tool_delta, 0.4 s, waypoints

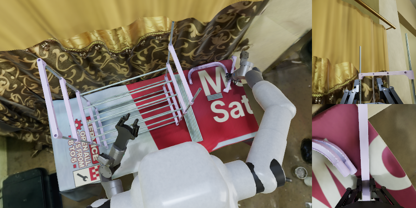R 451 1215 458, 6 98 20, 95 0 -30, 13. L -89 769 133, 39 -63 67, 84 -7 -55, 31. Camera 1231, 0 97 24, 100 0 0

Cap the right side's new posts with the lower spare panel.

R482507458501501497487 L500500500500500500501
